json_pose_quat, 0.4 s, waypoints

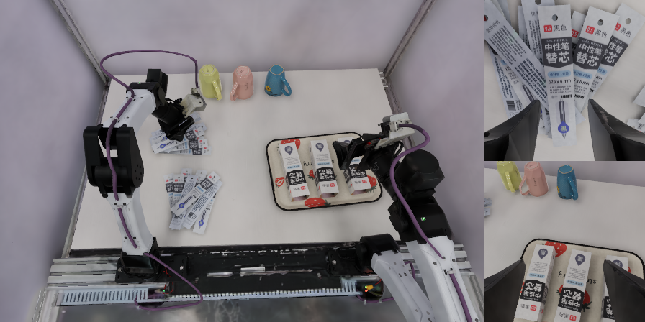R 256 -240 281, 94 30 -16, 29 -95 -8, 83. L 434 248 74, 19 -35 -92, -90 -43 -2, 47. Camera -115 39 907, 46 0 -89, -3 -100 -1
{"right": {"position": [0.256, -0.240, 0.281], "rotation": [0.126, -0.755, -0.084, -0.638], "gripper": 0.083}, "left": {"position": [0.434, 0.248, 0.074], "rotation": [0.100, 0.826, -0.527, 0.176], "gripper": 0.047}}

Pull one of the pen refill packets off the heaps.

{"left": {"position": [0.437, 0.252, 0.051], "rotation": [0.073, 0.839, -0.517, 0.154]}}
